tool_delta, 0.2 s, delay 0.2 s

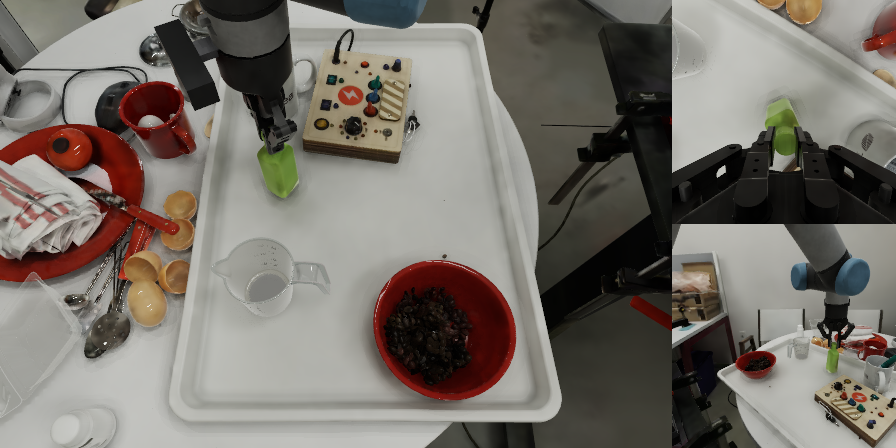R -81 441 350, 0 100 1, -48 -1 88, 18. Camera 568, 0 89 45, 100 0 0

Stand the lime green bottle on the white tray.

R498500503501500500487
